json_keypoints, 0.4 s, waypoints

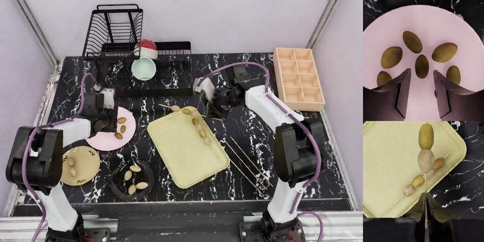R 383 -132 130, 21 66 -72, 95 -30 1, 2. L 419 239 32, 64 -10 -76, -16 -99 0, 34. Camera -151 -25 956, 53 -1 -85, -4 -100 -1
{"right": {"points": [358.0, -210.9, 216.8, 373.1, -128.9, 129.8, 393.8, -135.4, 130.0]}, "left": {"points": [341.8, 251.5, 123.5, 414.8, 212.7, 32.4, 423.2, 266.1, 32.4]}}

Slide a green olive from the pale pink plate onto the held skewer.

{"right": {"points": [358.0, -210.9, 216.8, 373.9, -129.2, 129.8, 392.9, -135.1, 130.0]}, "left": {"points": [340.0, 251.6, 119.3, 413.0, 217.5, 27.6, 419.8, 262.0, 27.6]}}
